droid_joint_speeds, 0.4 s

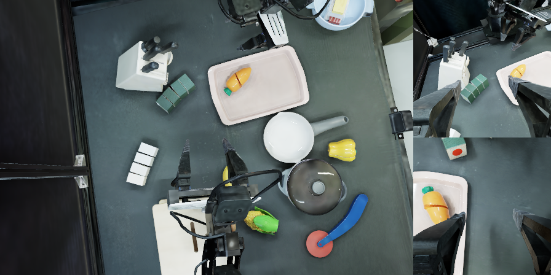R joints 22 -10 52 -41 65 123, 45 -243 87, 61 7 -79, 20 -98 6, 60. L joints 30 4 38 55 -42 -25, 145 -2 201, -6 -97 -23, -97 11 -22, 60. Camera 152 42 776, -2 -10 -99, -99 15 0

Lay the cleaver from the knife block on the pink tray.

[0.06, -0.07, 0.03, 0.04, 0.06, 0.00, 0.00, 0.04, 0.17, -0.24, 0.17, 0.01, -0.02, 0.00]
